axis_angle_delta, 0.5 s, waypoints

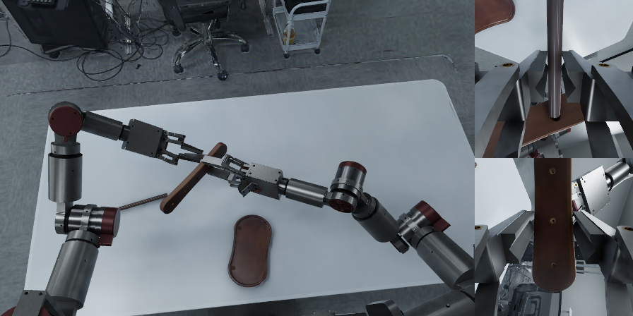R 412 112 379, 45 87 -22, 20 15 97, 39. L 470 154 330, -11 -81 -58, 89 -35 31, 14. Camera 33 55 1239, 42 -2 -91, -9 -100 -2

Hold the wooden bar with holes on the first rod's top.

right position: 0.0 -0.1 -0.3; rotation: -0.95 0.31 0.00 0.3; gripper: 0.0
left position: -0.2 -0.2 0.2; rotation: 0.30 -0.24 -0.92 0.5; gripper: 0.0
